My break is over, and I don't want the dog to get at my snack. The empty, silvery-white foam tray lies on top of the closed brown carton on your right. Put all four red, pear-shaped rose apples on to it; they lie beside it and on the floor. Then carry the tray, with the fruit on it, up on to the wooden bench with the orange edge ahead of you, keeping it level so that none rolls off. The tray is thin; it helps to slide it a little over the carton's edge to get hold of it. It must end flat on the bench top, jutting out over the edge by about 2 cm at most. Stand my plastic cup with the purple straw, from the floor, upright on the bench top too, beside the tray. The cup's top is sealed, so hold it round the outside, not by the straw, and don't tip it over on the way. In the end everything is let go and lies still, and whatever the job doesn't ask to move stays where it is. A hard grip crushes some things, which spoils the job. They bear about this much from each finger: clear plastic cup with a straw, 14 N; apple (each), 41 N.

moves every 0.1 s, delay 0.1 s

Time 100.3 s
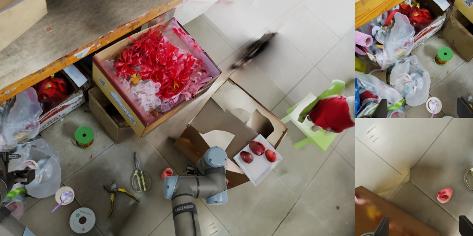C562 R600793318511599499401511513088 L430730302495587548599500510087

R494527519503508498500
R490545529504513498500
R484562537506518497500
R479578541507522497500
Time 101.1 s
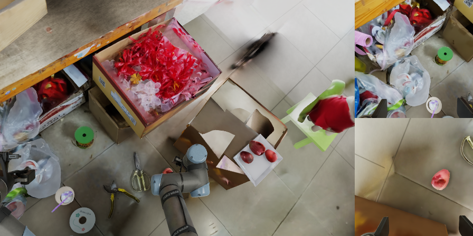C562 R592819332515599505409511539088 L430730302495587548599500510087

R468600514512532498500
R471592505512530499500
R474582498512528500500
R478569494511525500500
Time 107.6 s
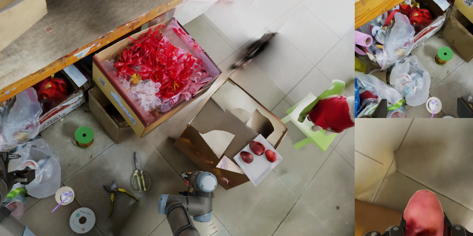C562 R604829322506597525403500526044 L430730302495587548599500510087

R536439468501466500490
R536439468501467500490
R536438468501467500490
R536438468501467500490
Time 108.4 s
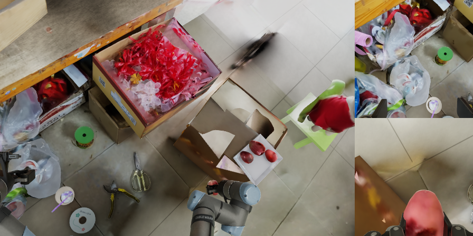C562 R621803309492597525404499473044 L430730302495587548599500510087

R537439470501468500490
R541440481501472500490
R544441490501476500490
R550443508500483500490
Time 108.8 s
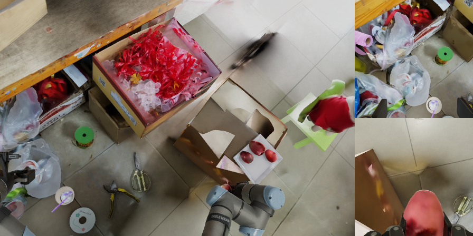C562 R632786302485597522416499446044 L430730302495587548599500510087

R555444522500488500490
R559445533500493500490
R562446541500496500490
R548459533
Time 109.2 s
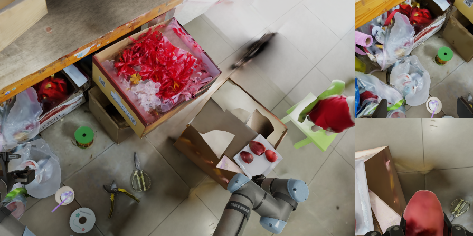C562 R644773306483597520423500436044 L430730302495587548599500510087

R545463533
R542466532
R536471527
R531475523
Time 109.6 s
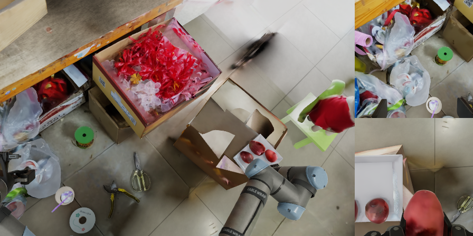C562 R655764314483597520424500435044 L430730302495587548599500510087

R521483516
R513489510
R507494505
R503497502
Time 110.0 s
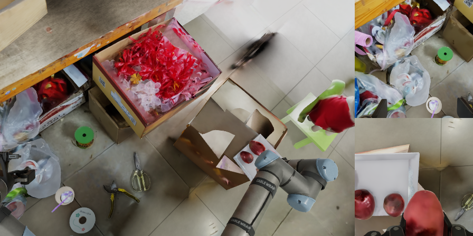C562 R661758320483597520424500435044 L430730302495587548599500510087

hold
hold
hold
hold
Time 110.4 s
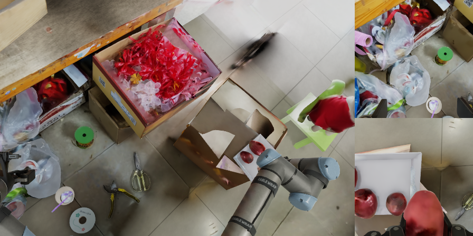C562 R662757321483597520424500435044 L430730302495587548599500510087

hold
hold
hold
hold
hold
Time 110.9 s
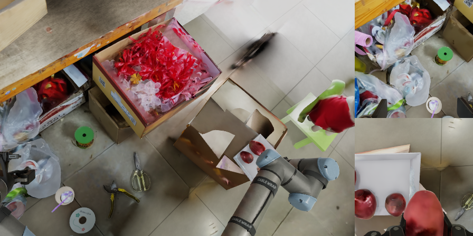C562 R662758320483597519424499435044 L430730302495587548599500510087

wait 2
R502505502
R504510504
R504511504
R506516505
R507518505
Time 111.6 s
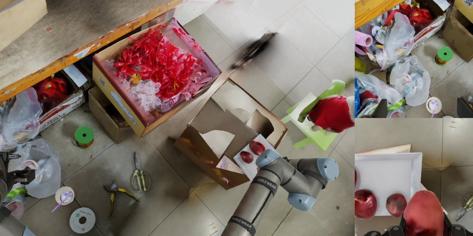C562 R662759321483597520424500435044 L430730302495587548599500510087

R508521506
R508522506
R509524506
R508523506
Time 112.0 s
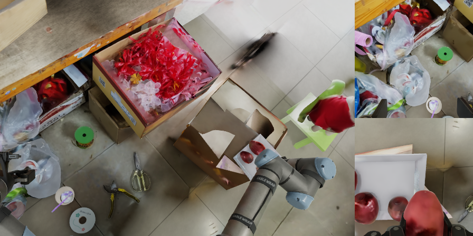C562 R664763322483597520424500435044 L430730302495587548599500510087

R508523506
R508523506
R509524506
R509524506
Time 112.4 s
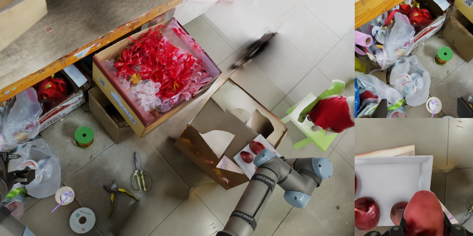C562 R666768324483597520424500435044 L430730302495587548599500510087

R509525506
R509525506
R509525506
R507520505
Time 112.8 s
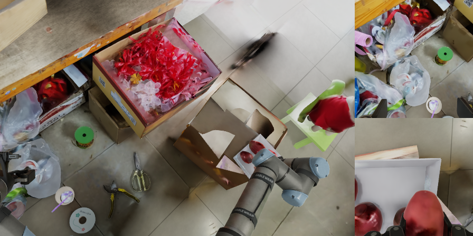C562 R668773325483597520424500435044 L430730302495587548599500510087

R506520504
R506521504
R506522504
R507524504
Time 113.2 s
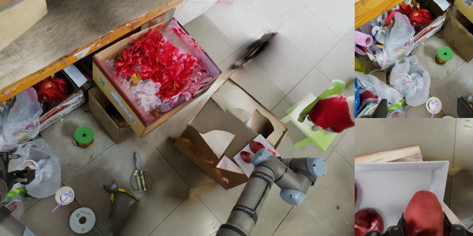C562 R669778327483597520424500435044 L430730302495587548599500510087

R506522504
R505522503
R503523502
R502519501
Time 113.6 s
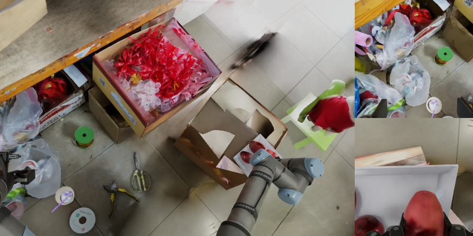C562 R671783328483597520424500435044 L430730302495587548599500510087

R501519500
R501518500
R501516500
R501513500
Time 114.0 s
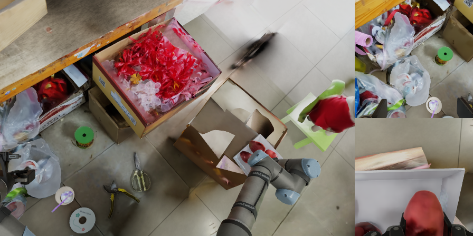C562 R671787328483597520424500435044 L430730302495587548599500510087

R501510500
R501507499
R500505499500501500518
R500503499500501500518
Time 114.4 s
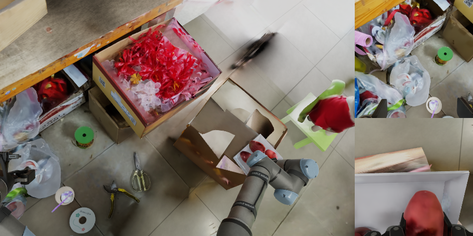C562 R671790328483597520424500435044 L430730302495587548599500510087

R500503499500501500518
R500502500500500500518
R500501500500500500518
hold
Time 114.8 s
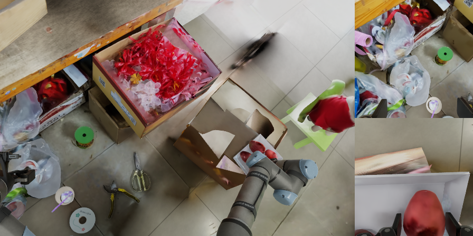C562 R671790328483597520423500436060 L430730302495587548599500510087

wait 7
R501494499
R501489499
R504477496501500500500
R505466494502500499500
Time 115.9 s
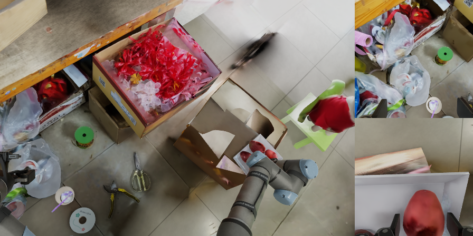C562 R671790328483597520424500436062 L430730302495587548599500510087

R510456488506500497500
R515450483510501496500
R521451475516501494500
R526454469520501492500
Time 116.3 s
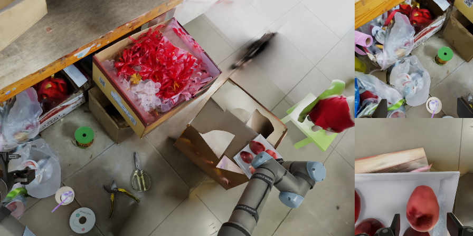C562 R673782326484596522424502436062 L430730302495587548599500510087

R529458465524501490483
R531461462526501489483
R530464463525501490483
R528467465523501490490
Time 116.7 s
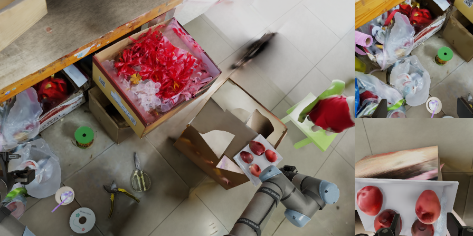C562 R679772319489592539423517438062 L430730302495587548599500510087

R522474472519501492493
R517479478514501494500
R511486485510500496500
R506491491506500497500
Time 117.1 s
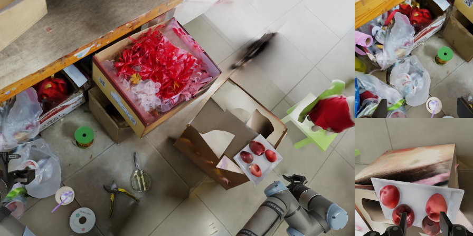C562 R686765312496583555425533443045 L430730302495587548599500510087

R503495495503500498500
R501497498
R500498499
R500498499
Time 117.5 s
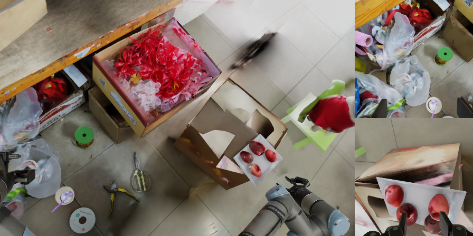C562 R688763310497581559425537445045 L430730302495587548599500510087

hold
hold
hold
hold
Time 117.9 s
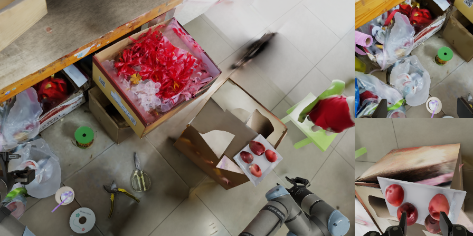C562 R688763310498581559425538445045 L430730302495587548599500510087

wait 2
R501501501
R504502503501500499500
R509503507503500498500
R515504511505500496500
R520506516508500495500
R526508519510499493500
R530510522512499492500
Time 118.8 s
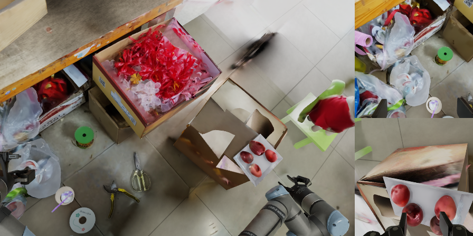C562 R691763312500578562427542447045 L430730302495587548599500510087

R533511524514499490500
R535512525516498489500
R535513525517498487500
R534515523518497486500
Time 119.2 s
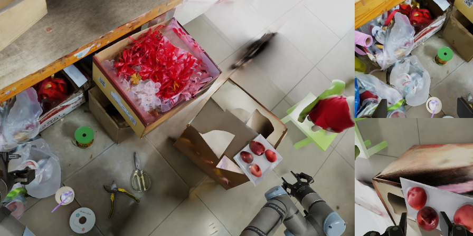C562 R698765318505570571431554452045 L430730302495587548599500510087

R532516521519497485500
R529517518519496484500
R524518515519496483500
R519519511519495482500
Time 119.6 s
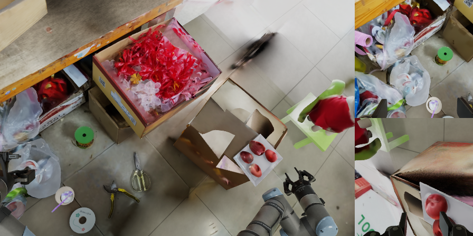C562 R706769324511557581439569460045 L430730302495587548599500510087

R513520507519494481500
R507521503519494480500
R500523499519493480500
R493525495518493479500
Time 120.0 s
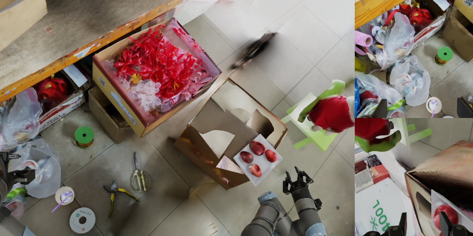C562 R710773326514541590452583470045 L430730302495587548599500510087

R487526491517493480500
R481528488516493480500
R476529485515493480500
R472529483513493481500
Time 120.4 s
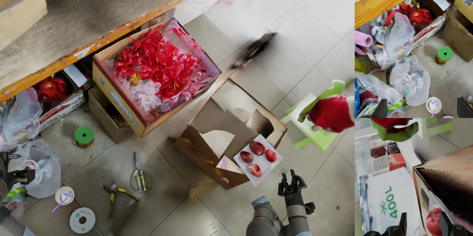C562 R709778325515526596466592480045 L430730302495587548599500510087

R470530482512493481500
R468529481511494482500
R468529482509494483500
R468527483508495485500
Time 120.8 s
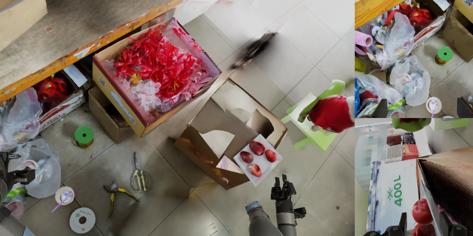C562 R702785320512511599484598491045 L430730302495587548599500510087

R470525484507495487500
R473522486506496489500
R478518488504497491500
R484514491503498494500
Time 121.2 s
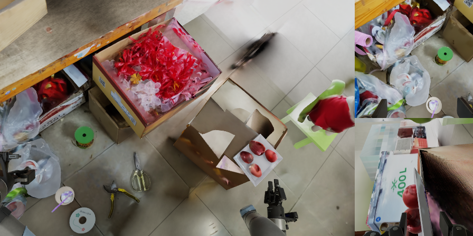C562 R695791316509503600496600497045 L430730302495587548599500510087

R489509494502498496500
R494506497
R496504498
R498503499
